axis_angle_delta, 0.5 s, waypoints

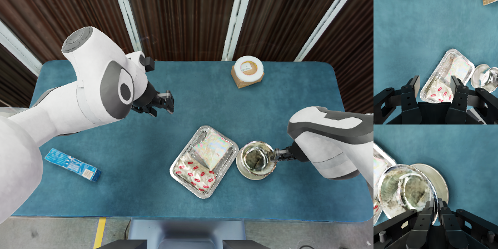R 374 -331 71, 0 37 -93, 1 -93 -37, 6. L 488 64 226, 1 -36 -93, 1 -93 36, 50. Camera 199 -19 834, 37 1 -93, 0 -100 -1

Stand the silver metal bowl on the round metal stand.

right position: -0.1 0.2 -2.5; rotation: -0.95 -0.19 0.24 0.8; gripper: 0.0
left position: 0.0 0.0 0.0; rotation: -0.47 0.05 0.88 0.1; gripper: 5.0
